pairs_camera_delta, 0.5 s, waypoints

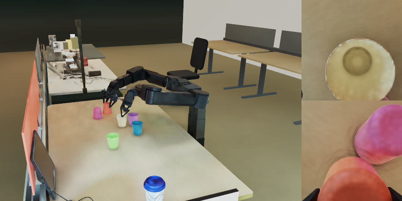R -345 39 2182, -32 95 -8, -80 -22 57, 63. L -197 89 1992, -36 87 34, 7 -33 94, 98. Base. Camera 878, 0 -94 -34

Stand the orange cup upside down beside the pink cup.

R: position x=+1 y=+13 z=+5 rotation rx=+0.1 ry=+0.1 rz=-0.1 grip=-5 | L: position x=-11 y=+19 z=+9 rotation rx=+0.8 ry=-0.5 rz=-0.6 grip=+1
